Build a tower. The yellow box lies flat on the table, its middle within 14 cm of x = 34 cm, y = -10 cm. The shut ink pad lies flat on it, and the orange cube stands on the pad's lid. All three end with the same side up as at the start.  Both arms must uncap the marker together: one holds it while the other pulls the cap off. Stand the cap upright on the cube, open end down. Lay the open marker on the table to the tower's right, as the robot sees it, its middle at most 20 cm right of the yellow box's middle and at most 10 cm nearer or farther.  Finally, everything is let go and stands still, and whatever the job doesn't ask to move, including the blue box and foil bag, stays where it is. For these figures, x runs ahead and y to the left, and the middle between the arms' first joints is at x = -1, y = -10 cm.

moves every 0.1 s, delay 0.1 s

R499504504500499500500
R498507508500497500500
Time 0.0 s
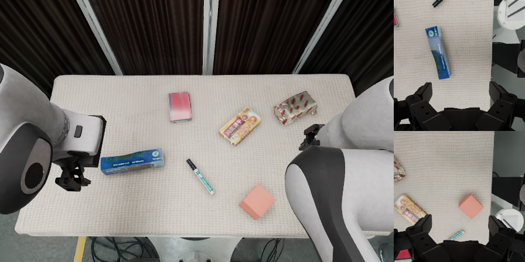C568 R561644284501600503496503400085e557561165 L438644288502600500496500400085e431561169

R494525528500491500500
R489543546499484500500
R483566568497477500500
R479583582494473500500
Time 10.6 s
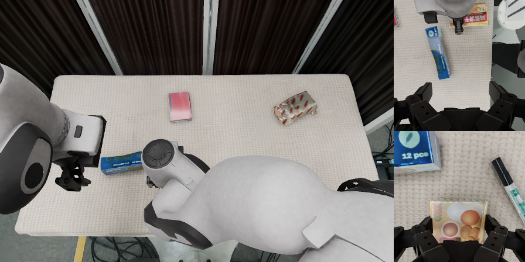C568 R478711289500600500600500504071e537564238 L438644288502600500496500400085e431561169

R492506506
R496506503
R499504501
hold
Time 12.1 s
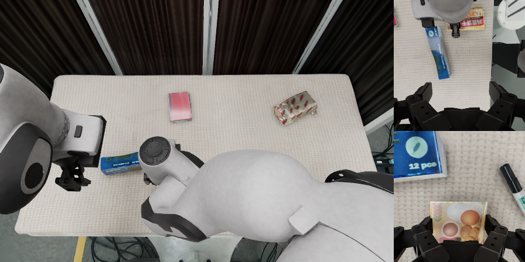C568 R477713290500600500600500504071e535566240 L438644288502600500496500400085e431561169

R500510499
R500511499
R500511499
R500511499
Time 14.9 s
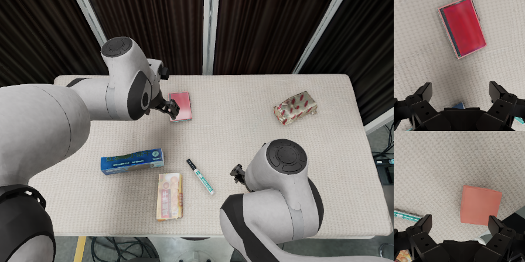C568 R543690279501600500575500434085e556553190 L474695347517598501598483486085e439567250

R522520482499508501500 L527557547496473496500
R511525486499505501500 L516541531497483497500
R506527489499503500500 L508528519499490498500
R505522492 L504517512500495498500
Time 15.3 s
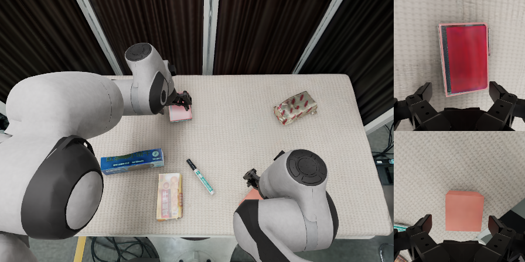C568 R547693276500600501571501430085e556553189 L481711357520598501598480508085e443579265

R504516493 L502513507500497499500
R504511494 L502510505
R504507495 L502510505
R504505496 L502509505
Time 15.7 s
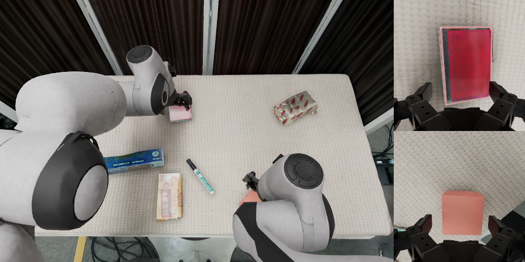C568 R547696276500600501571500430085e556553193 L480713357520598502598480509085e443581266

R504505496 L503508505
R504505496 L503507505
R502505496 L503507505
R501503497 L503507505
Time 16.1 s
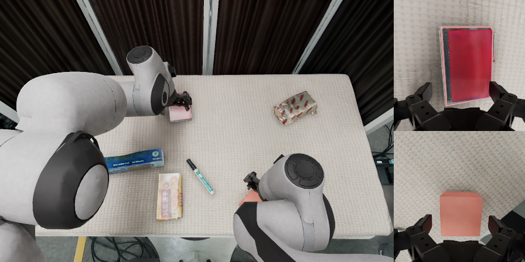C568 R549697275501600500570499429085e556553194 L480713358520598502597480509085e444582267

R500502498 L503506504
L502505503
L501503502
hold
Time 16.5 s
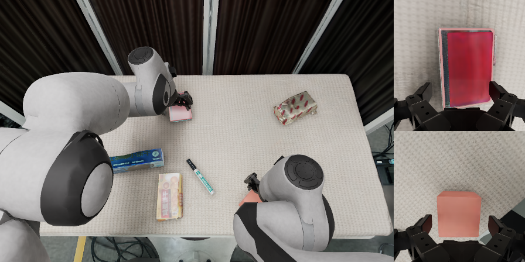C568 R549698275501600500570499428085e555553194 L481715359521598502597479510085e444583268

hold
L499498499
L499498499
L500498498
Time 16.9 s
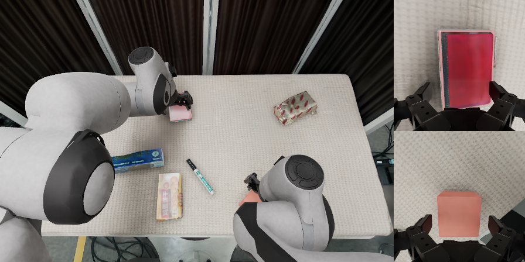C568 R548698275500600500570499429085e555553194 L481715359521598502597479510085e444583268

L500498498
L500498498
L500498498
L500498498
L500498498
L499500500
L499502502
L502502503500499500500
L506503504
L510504505500498500500
L515505505500497500500
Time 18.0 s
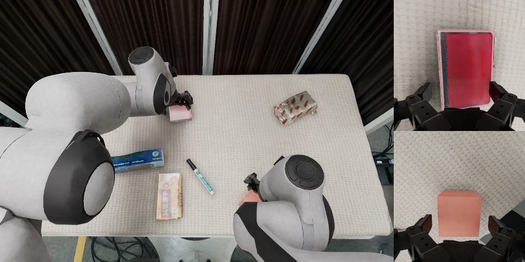C568 R548698275500600500570499429085e555553194 L482715359521598502597479510085e445583268

L513506506499496501500
L511507506499495502500
L507509507499495504500
L505509507498495507500
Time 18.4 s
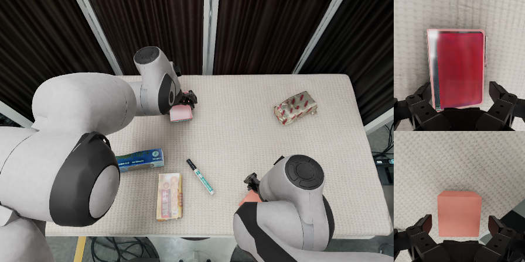C568 R548698275500600500570499429085e555553194 L486715359520598503597480513085e448584268

L504510506498495509500
L504510506497495512500
L503511506497496514500
L502511507497496514500
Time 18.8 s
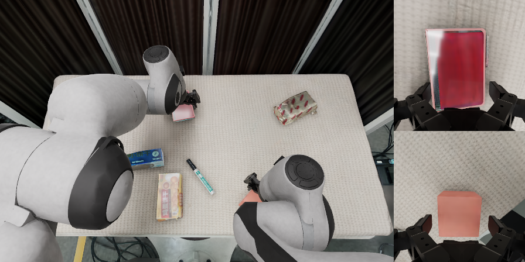C568 R548698275500600500570499429085e555553194 L488715360512599501598488518085e453585268

L500510507498497513500
L497509507498498512500
L495506506499499509500
L493504506499499507500
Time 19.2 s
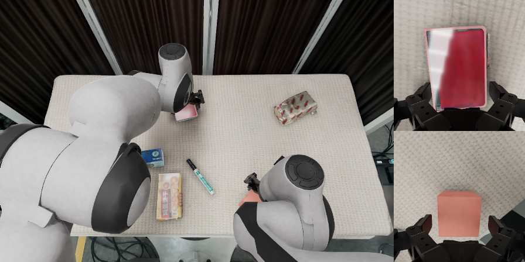C568 R548698275500600500570499429085e555553194 L489716360505600500598495519085e457586267

L492504506500499506500
L492504505500499505500
L492505504500499505500
L493505503500499505500
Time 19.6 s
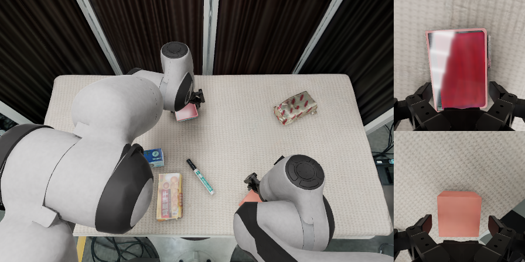C568 R549698275500600500570499429085e555553194 L489716361504600500598496519085e457587267

L494505503500499505500
L495505503499500504500
L497505503
L498504503
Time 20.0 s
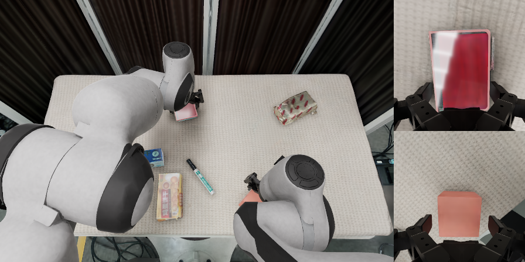C568 R549698275500600500570500429085e555553194 L488716361501600499598500520085e458587268

L499502502
hold
hold
hold
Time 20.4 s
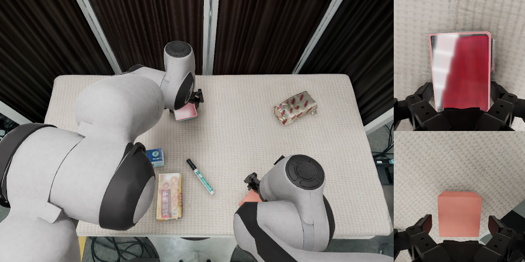C568 R549698275500600500570500429085e555553194 L487717361500600499598500520085e458588268

hold
hold
hold
hold
L500498500501500500460
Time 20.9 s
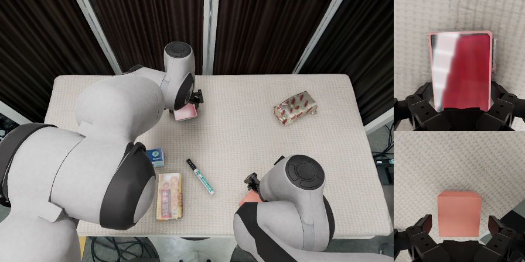C568 R549698275500600500570500429085e555553194 L487717361500600499598500520085e458589269

L500497500501500500460
L500498500501500500460
L500500499500500500460
L500496494500500500460
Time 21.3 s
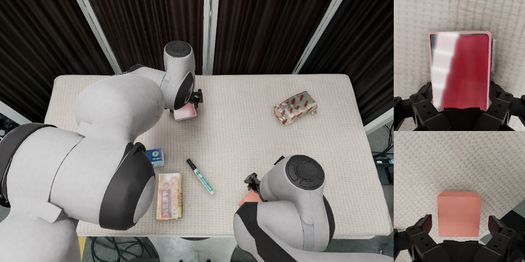C568 R549698275500600500570500429085e555553194 L487717362500600499598500520078e458588268

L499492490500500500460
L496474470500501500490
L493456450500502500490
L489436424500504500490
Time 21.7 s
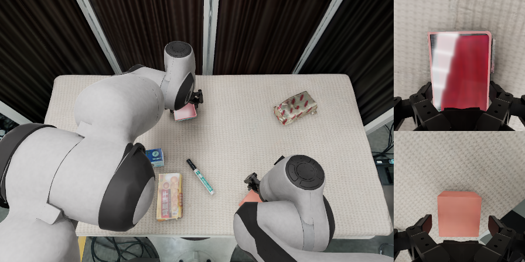C568 R549698275500600500570500429085e555553194 L488715359500600499598501519078e457584264

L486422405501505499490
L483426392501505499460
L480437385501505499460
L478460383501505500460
